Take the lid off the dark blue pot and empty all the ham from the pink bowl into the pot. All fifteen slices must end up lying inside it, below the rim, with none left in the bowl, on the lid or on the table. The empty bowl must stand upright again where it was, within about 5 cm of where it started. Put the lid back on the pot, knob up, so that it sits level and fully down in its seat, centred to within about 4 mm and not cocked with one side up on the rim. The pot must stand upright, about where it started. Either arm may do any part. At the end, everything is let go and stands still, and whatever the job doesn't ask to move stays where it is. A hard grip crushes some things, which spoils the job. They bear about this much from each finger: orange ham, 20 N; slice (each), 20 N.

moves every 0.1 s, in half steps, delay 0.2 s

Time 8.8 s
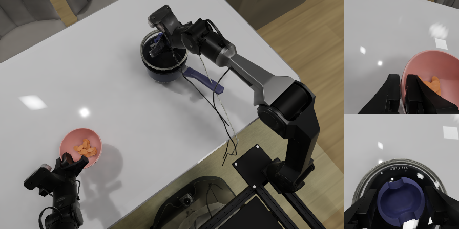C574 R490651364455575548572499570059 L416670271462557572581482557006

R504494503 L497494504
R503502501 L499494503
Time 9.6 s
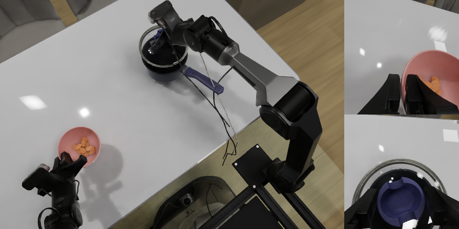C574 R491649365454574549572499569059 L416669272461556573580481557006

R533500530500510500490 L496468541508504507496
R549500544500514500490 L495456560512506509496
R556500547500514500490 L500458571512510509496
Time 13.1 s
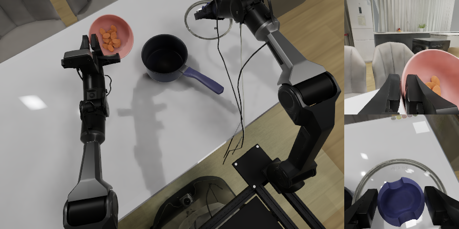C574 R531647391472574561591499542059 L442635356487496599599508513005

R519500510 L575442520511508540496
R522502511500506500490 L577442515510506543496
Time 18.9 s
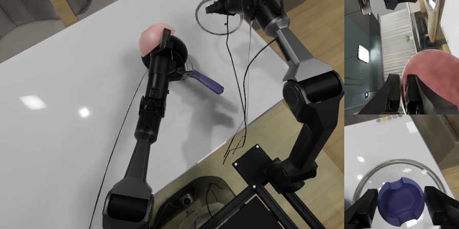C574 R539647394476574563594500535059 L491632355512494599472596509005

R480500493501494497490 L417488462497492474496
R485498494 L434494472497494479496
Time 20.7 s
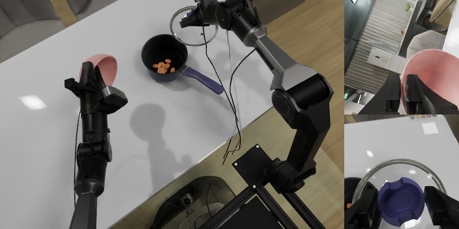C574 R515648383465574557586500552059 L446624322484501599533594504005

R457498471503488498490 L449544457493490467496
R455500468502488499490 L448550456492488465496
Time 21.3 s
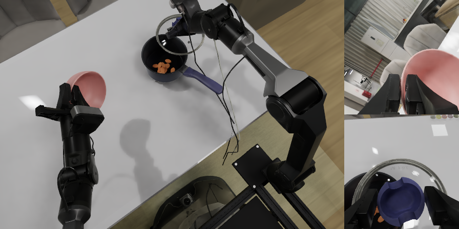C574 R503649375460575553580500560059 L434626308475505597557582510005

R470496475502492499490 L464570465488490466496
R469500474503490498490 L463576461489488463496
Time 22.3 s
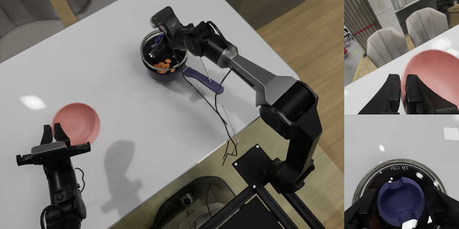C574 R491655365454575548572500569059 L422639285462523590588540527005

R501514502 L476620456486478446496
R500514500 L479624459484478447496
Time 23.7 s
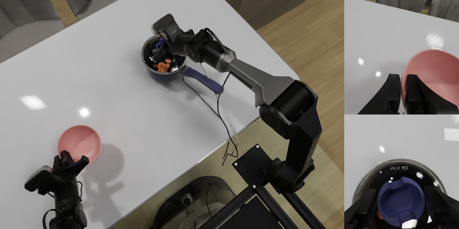C574 R491660364453574549572500569059 L416668272459549577583484554005

R500506500 L500582488484498488496
R500506500 L502582487484498488496
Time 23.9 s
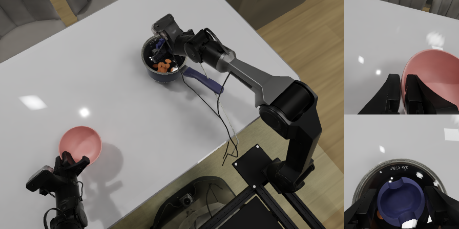C574 R491660364453574549572500569059 L416670272459550577582483555005

R502506499 L502582487484498488496
R502504499 L501578486484498488496
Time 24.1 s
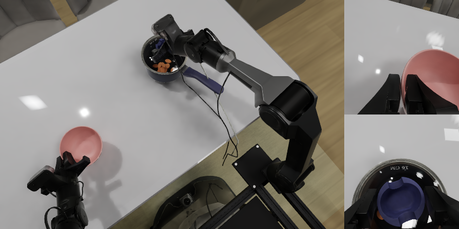C574 R491661364453574549572500569059 L416672272460550577582482555005

R502504499 L501570486484498488496
R502504499 L501566486485498490496
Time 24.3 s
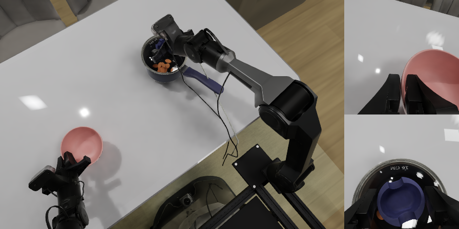C574 R491661365453573549572500569059 L416673272460551576581482555005

R502504499 L501564486483498491496
R503504501 L501564486483498491496
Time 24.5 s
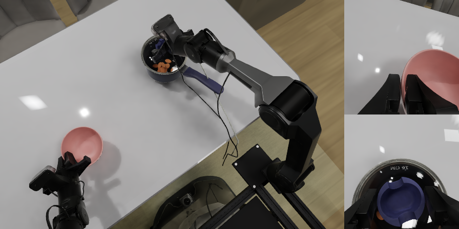C574 R491661365453573549572500569059 L416673272460551576581481555005

R502504499 L503564485483500491496
L504554486486500492496
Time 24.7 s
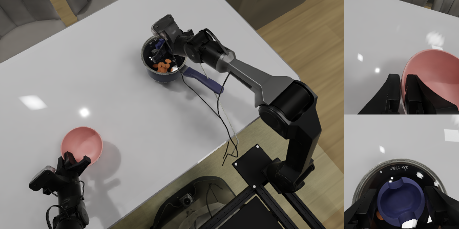C574 R491661365453573549572500569059 L416675272460551576581481556005

L504538491490500494496
L503522496494500497496
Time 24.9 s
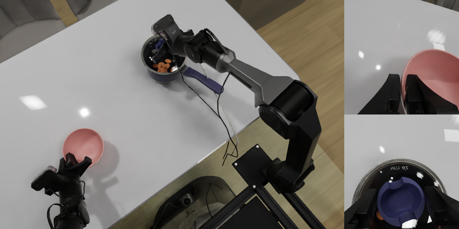C574 R491661365453573549572500570059 L416679271461555574580481557005

L501510497
L501508497
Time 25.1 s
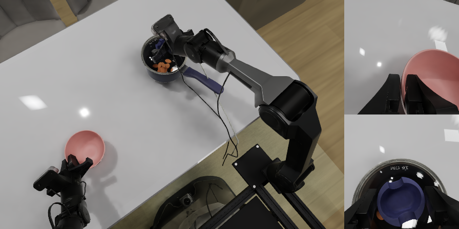C574 R491661365453573549572500570059 L416680271461556573580481557005

L502506499
L502506499
L502506499
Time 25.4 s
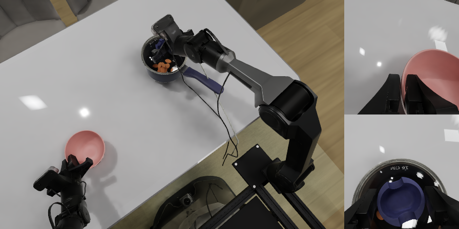C574 R491661365453573549572500570059 L416680271461556573580481557005

L501506497
L501506497
L501506497
L502504499
L502504499
L501504497
L501504497
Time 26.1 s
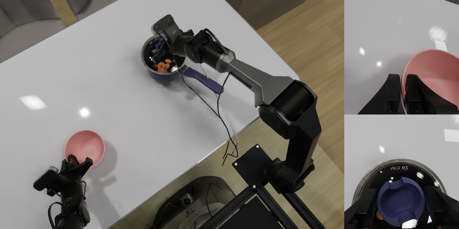C574 R491661365453573549572499570059 L416680271461556573580481557005

L501504497
L501504497
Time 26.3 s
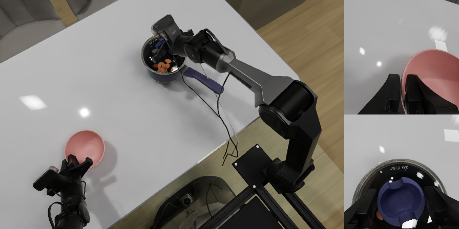C574 R491661365453573549572499570059 L416680271461556573580481557005

R500502500499500498526 L501504497498500501530
R500502500499500498526 L501504497498500501530
R502500499499500498522 L500500500500500500521
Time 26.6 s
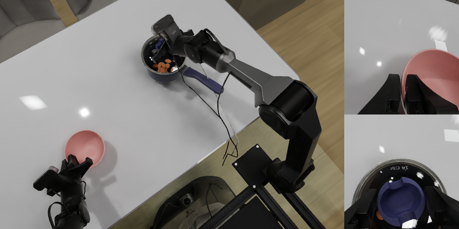C574 R491661365453573549572499570062 L416681271461557572580481557013

R500500500 L497488504
L498486505505500502500
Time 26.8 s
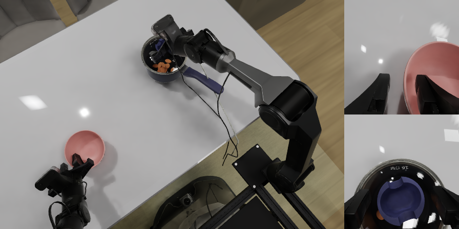C574 R491661364453574549572500569084 L416683270462559571580482558033

L498486505505500502500
L498486505
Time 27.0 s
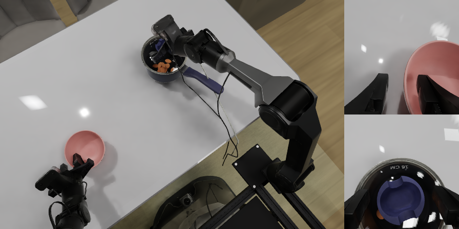C574 R491661364454574549572500569084 L416683270462559571580482558034

R504486495 L497480504
R510472490 L498476501
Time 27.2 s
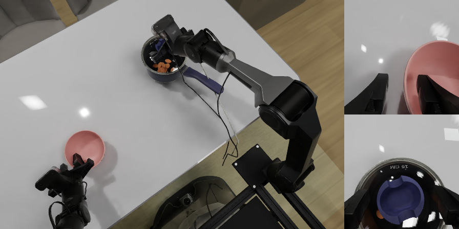C574 R491661364454574549572500569084 L416683270462559571580482558034

R525444475 L502454487506498503500
R536416462 L506438474505498502500
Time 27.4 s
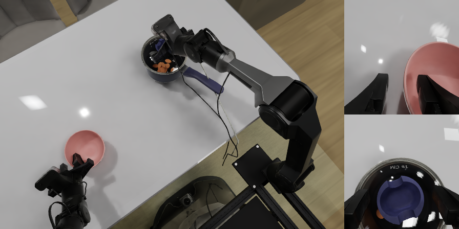C574 R492661364454575548572500569084 L416681270462558572580482557034

R544404455 L514422451504496503500
R545408454 L521416436504496503500
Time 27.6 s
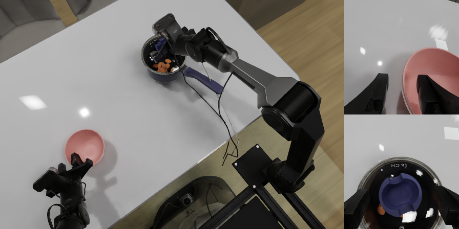C574 R494655362454574548572499569084 L417676269460556573580482557034

R533444468 L517446452
R518478483 L509478475
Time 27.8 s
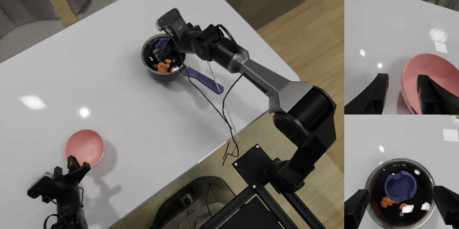C574 R497646358453573549572499569084 L418668264459554574580482558034

R508500493 L502500492
R505508497 L500506496
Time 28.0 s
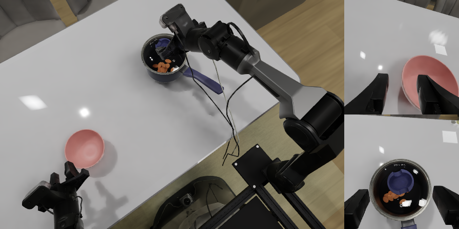C574 R498642356453573550572499570084 L419665261458553574579482558034

R505508497 L501506497
R504506500 L501506497
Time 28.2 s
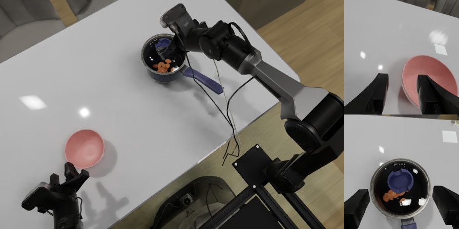C574 R499642356453573549572499570084 L419665261458553574579482558034

R504504500 L501506497
L499504498
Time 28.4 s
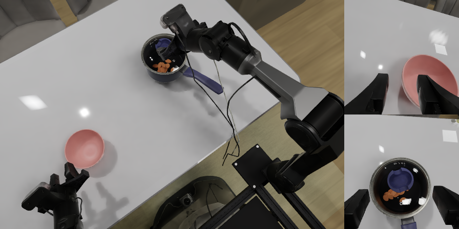C574 R499643356454574549572499570084 L419665261458553574579482558034

hold
hold
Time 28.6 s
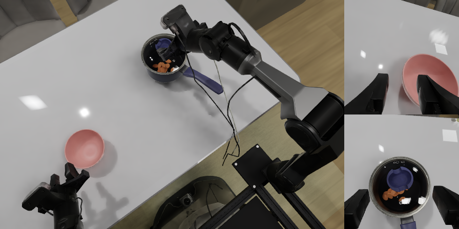C574 R499643356454574549572499570084 L419665261459554573579482558034

hold
hold
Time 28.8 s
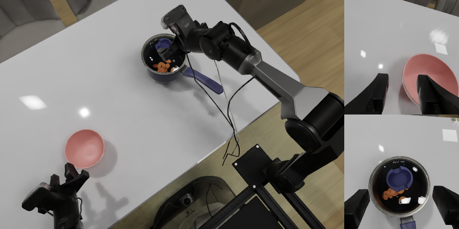C574 R499643356454574549572499570084 L419665261459554573579482558034

hold
hold
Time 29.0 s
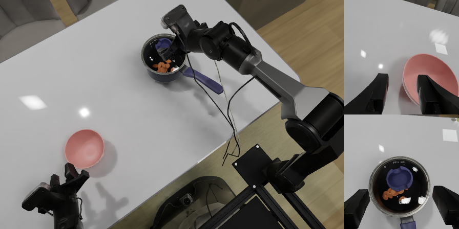C574 R499643356454574549572499570084 L419665261459554573579482558034

hold
hold
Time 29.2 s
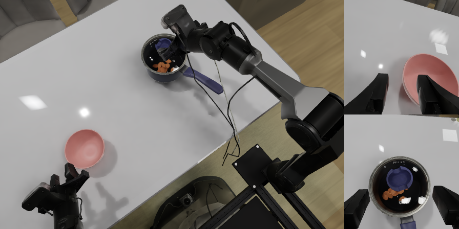C574 R499643356454574549572499570084 L419665261459554573579482558034

hold
hold
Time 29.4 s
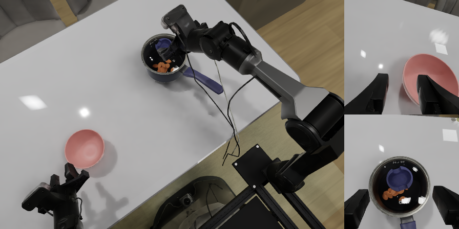C574 R499643356454574549572499570084 L419665261459554573579482558034

hold
hold
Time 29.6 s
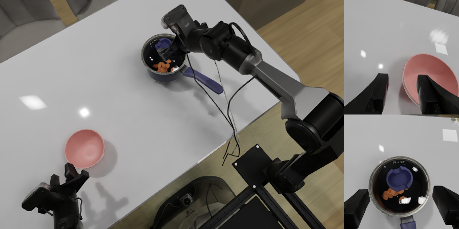C574 R499643356454574549572499570084 L419665261459554573579482558034

hold
hold
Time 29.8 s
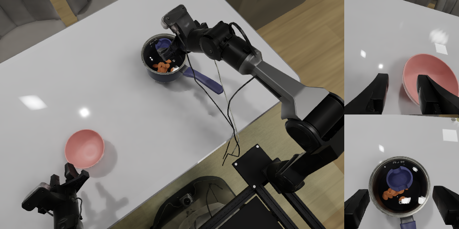C574 R499643356454574549572499570084 L419665261459554573579482558034

hold
hold
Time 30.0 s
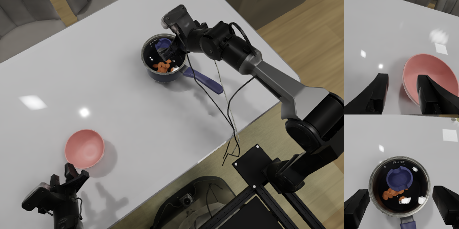C574 R499643356454574549572499570084 L419665261459554573579482558034

done
